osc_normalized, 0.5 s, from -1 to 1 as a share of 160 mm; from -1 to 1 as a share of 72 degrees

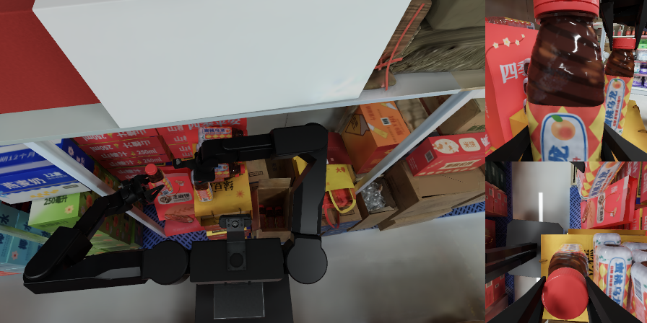R 289 130 810, -9 37 -92, 99 9 -6, 37. L 318 302 735, 47 -88 10, -88 -47 1, 55. Camera -108 -29 1699, 46 0 -89, -4 -100 -2

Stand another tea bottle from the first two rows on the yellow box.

[-0.002, 0.001, -0.009, 0.001, -0.003, 0.001, -0.09, 0.000, 0.000, 0.000, 0.000, 0.000, 0.000, 0.71]
